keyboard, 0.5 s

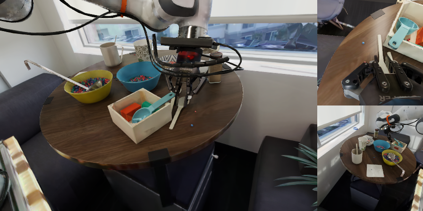R 33 326 440, -25 80 -54, -92 -2 39, 26. Camera 354, -7 60 80, 99 11 0

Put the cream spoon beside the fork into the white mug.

> a1 f7 s4 x1
